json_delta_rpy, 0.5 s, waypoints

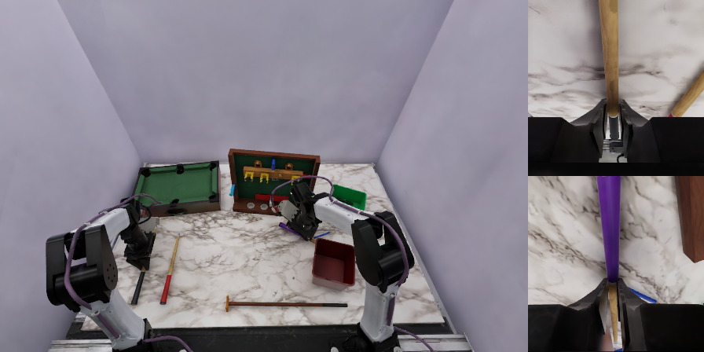R 359 -179 21, 20 12 -97, 85 -52 11, 13. L 257 395 18, -2 1 -100, 3 -100 -1, 13. Camera -96 -5 840, 68 -2 -73, -2 -100 1

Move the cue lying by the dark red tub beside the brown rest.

{"right": {"position": {"x": 2.2, "y": 3.4, "z": 30.6}, "rotation": {"roll": 0.9, "pitch": -0.4, "yaw": 11.2}, "grip": 0.00}, "left": {"position": {"x": 0.0, "y": 0.1, "z": 0.0}, "grip": 0.00}}
